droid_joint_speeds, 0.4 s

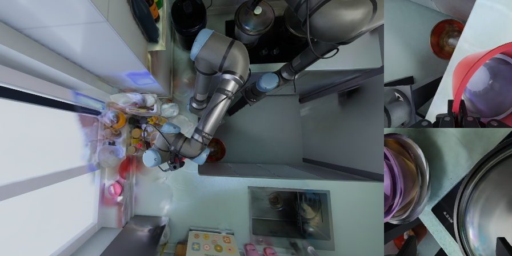R joints -99 -90 -97 -91 110 -25, 447 -327 279, -4 35 -94, 23 -91 -35, 88. L joints 30 -70 -115 -94 103 -53, -89 512 258, -14 -22 -96, 12 96 -24, 7. Camera -84 366 1000, 11 4 -99, -52 -85 -9

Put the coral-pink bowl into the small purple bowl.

[-0.08, -0.01, -0.01, 0.02, 0.01, -0.01, 0.00, -0.62, 0.30, -0.01, -0.52, 0.07, 0.27, 1.00]
